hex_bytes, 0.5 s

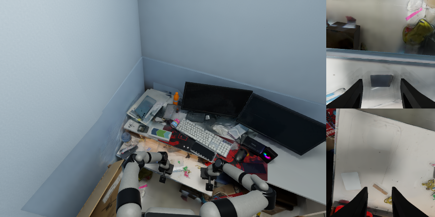R 336 1161 366, 1 100 0, -99 1 14, 26. L 60 1242 432, 0 100 0, -96 0 28, 42. Camera 1259, 2 76 65, 100 -3 0

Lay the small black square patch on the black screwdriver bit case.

800800800800800800B2D8067FF849800800800898
